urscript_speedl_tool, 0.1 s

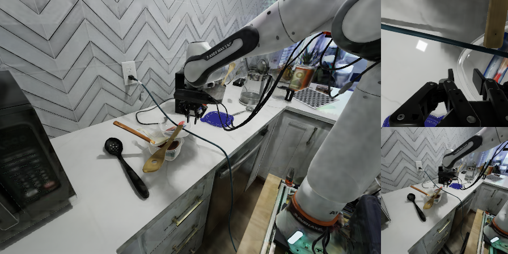R 29 399 695, -1 100 0, -95 -1 30, 34. Camera 488, 3 53 85, 100 -5 0

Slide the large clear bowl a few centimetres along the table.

speedl(in_tool([0.001, -0.001, 0.046, 0.00, 0.00, 0.00]), a=5)
rq_move(157)
